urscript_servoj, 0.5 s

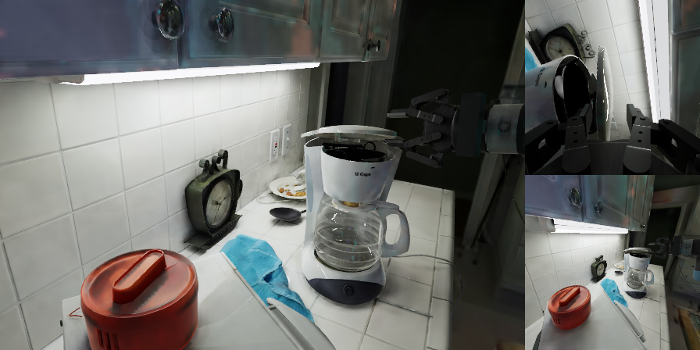R joints -232 -109 150 -209 -57 -85, 446 -131 364, 94 -30 -18, 10 -25 96, 40. Camera 366 556 498, 44 -83 -35, -88 -48 3
servoj([-4.0455, -1.8987, 2.6193, -3.6470, -0.9890, -1.4839])
rq_move(134)

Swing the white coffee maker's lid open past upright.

servoj([-4.0231, -1.8533, 2.5963, -3.6773, -1.0074, -1.4768])
rq_move(135)
